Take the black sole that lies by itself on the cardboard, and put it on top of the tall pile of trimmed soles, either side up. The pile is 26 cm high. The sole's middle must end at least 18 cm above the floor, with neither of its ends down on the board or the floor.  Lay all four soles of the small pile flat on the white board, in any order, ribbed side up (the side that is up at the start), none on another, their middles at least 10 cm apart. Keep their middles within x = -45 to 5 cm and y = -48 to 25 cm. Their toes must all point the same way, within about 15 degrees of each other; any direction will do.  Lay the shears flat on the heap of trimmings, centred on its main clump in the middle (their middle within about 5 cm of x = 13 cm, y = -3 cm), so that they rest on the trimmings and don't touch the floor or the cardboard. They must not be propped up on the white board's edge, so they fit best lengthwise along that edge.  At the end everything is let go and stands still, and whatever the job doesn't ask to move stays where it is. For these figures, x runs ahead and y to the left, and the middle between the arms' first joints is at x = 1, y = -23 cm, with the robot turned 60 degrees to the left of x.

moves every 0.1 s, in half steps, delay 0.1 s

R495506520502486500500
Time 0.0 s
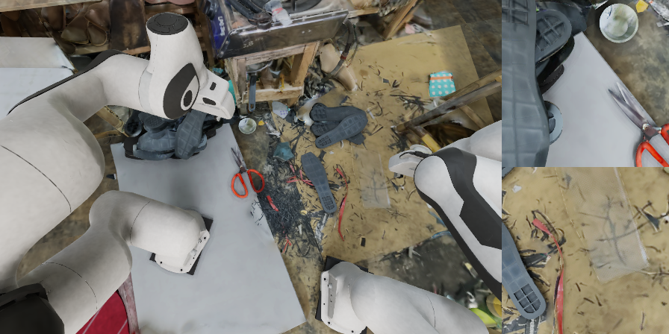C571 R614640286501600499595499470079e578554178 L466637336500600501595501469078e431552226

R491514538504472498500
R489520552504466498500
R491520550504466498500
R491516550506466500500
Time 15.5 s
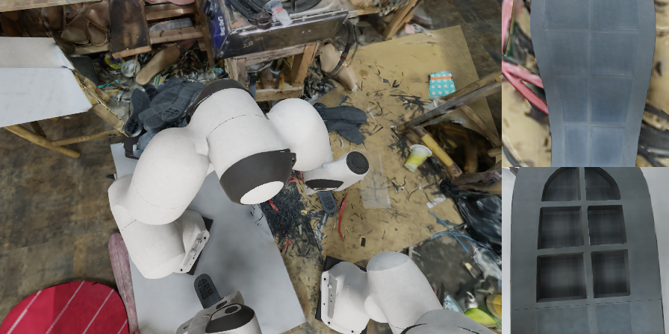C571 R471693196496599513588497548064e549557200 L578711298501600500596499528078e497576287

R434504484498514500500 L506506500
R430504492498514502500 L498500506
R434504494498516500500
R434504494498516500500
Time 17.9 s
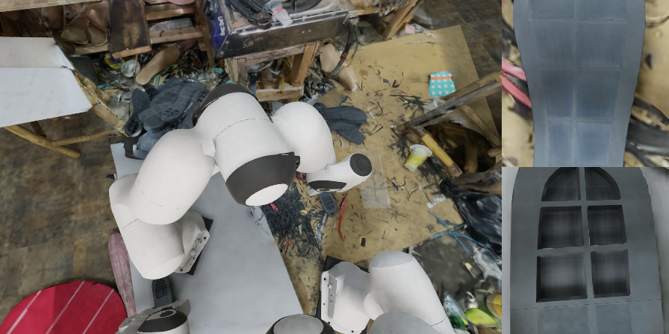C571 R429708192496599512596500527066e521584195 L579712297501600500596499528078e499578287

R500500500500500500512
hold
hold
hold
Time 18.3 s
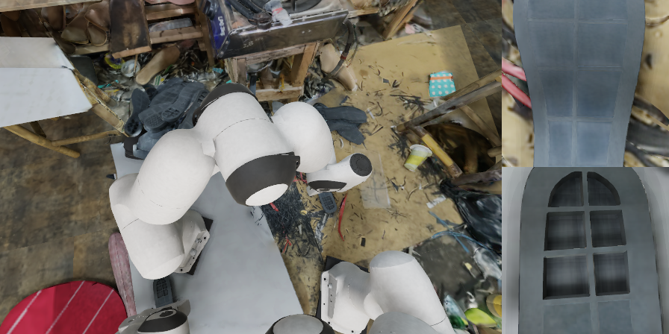C571 R428708192496599512596500527077e521584195 L579712297501600500596499528078e499578287

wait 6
R502472500 L498520500500502500500
R506444500 L496542502500504500500
R528434503498496498500 L498552502
R548448505498492498500 L504544504
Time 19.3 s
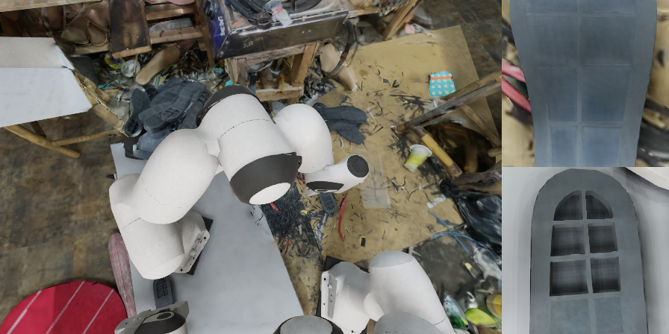C571 R429701192496599512596500528077e524580196 L578717297501600500596500527078e500581287

R562476508496492498500 L506524500
R562484508496492500500 L504518500
R564488508496490498500 L500518502
R566488508496488498500 L502520502
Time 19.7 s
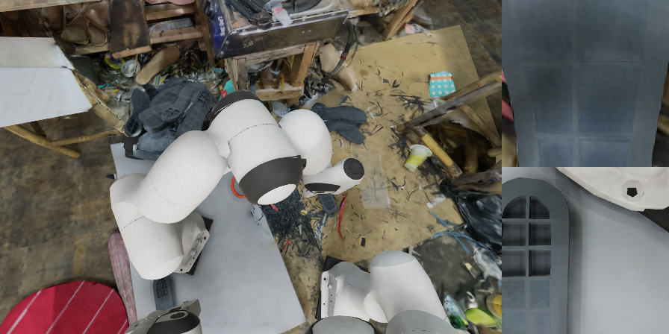C571 R441695194497600510594499533077e532570199 L579722297501600500596499527078e503585288

R566490508494490498500 L502512502
R566490510494490500500 L504506500
R566494508494488500500 L502500502502500500494
R566494506494490500500 L500502502502500500494
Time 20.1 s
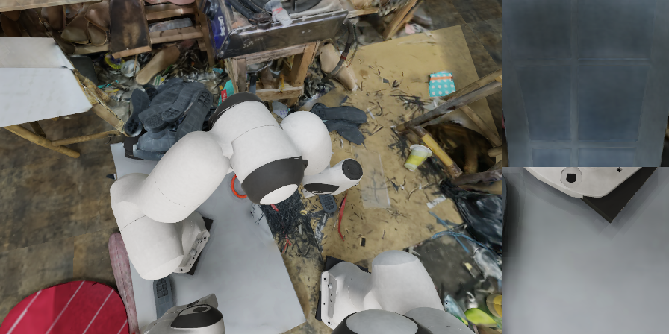C571 R455694196498600506591499541077e540563202 L579724298501600500596499527074e504586288

R566492506494490498500 L500502500500500500489
R566492508496490498500 L500502500500500500489
R566492508496490498500 L500502500500500500489
R566494506496490500500 L500502500500500500489
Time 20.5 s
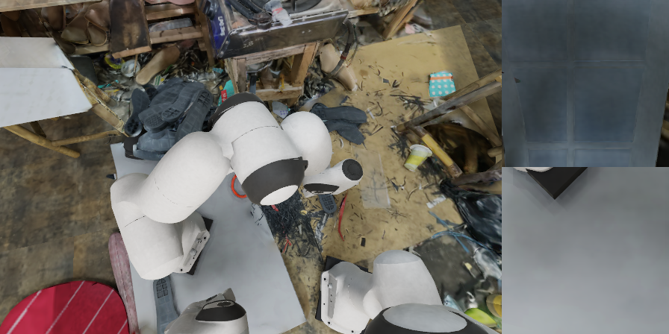C571 R468693198500600503588499548077e547558205 L579724298501600500596499527061e504586288

R562492508494490500500 L500474500500500500494
R560492508494490500500 L498448500500500500494
R534494503 L488424502500500500494
R510498498 L478424503500500502504
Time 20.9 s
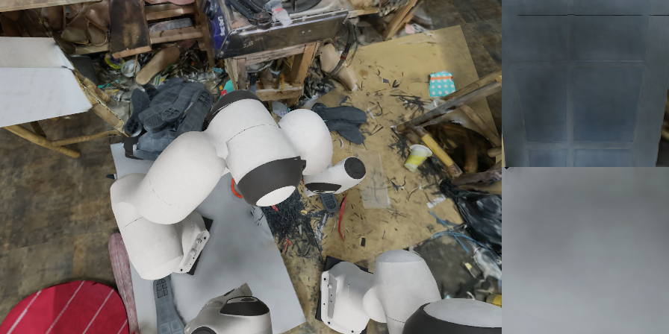C571 R481691199500600500584500554077e555554207 L579715298501600501596499527060e501581287

R496500496 L476446505
L476448503
L476448501
L474446503
